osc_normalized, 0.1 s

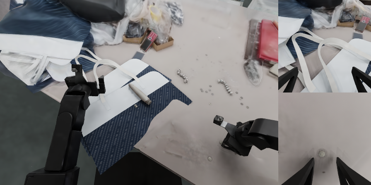R 300 -348 25, 0 -1 -100, 73 -68 1, 42. L 550 225 111, 93 -2 -37, -2 -100 1, 99. Base. Camera 217 24 553, 51 -2 -86, 0 -100 3

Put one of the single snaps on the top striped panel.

[0.004, 0.009, -0.019, 0.003, 0.000, 0.006, 0.15, 0.000, 0.000, 0.000, 0.000, 0.000, 0.000, -0.98, 0.000, 0.000, 0.000]
